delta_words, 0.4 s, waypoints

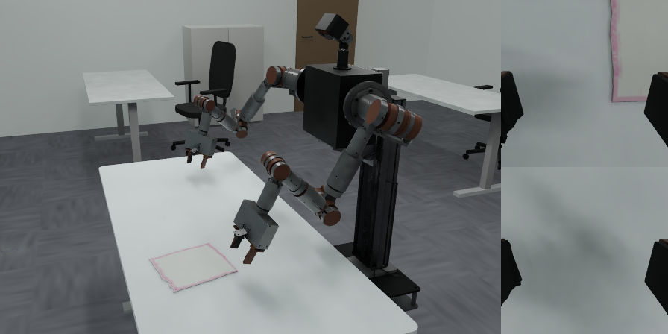R -258 773 2168, -24 97 -8, -84 -17 51, 72. L -27 755 1307, -40 91 -4, -49 -18 85, 72. Camera 863, 0 34 94, 100 0 0

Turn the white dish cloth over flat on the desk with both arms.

L left 48 down 11 away 20 tipnear 5 cw 33 tipleft 6
